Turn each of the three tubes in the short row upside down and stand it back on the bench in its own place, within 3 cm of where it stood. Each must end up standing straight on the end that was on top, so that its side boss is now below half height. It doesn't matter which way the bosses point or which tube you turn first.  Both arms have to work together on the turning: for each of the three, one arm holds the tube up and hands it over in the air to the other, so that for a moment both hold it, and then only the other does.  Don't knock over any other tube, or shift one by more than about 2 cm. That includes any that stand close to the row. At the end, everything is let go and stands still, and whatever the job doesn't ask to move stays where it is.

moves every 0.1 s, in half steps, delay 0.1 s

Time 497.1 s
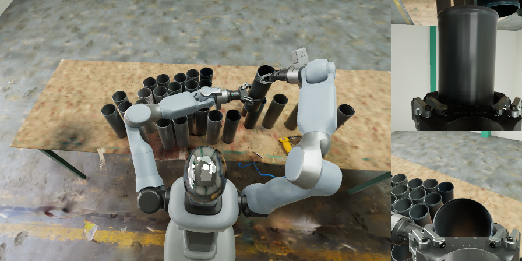C558 R574676436467567567590499544087e576633298 L586702434599500515485496599088e432685382

L498500504502500501460
L498500504502498501460
R500500500500498500517
R500502500500498500517
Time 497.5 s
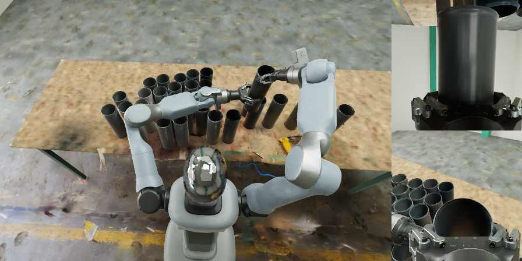C558 R574676436467567567589499545088e576633299 L586702434599501515485495599088e432685382

R500502500500500500515
R501506498498500499505 L502488496
R501506498 L502488496
R498504499 L502490496
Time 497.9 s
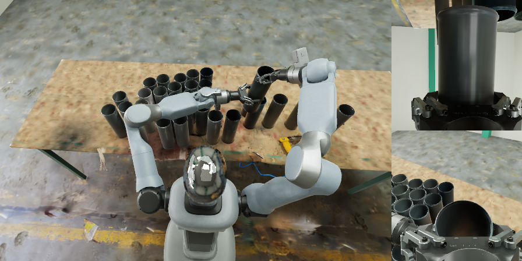C558 R575676436467567567589499545103e576633299 L586703434599501516484495599088e432685382

L501492498
R510486480 L501496498
R518468462
R528450453 L501488498496500500490
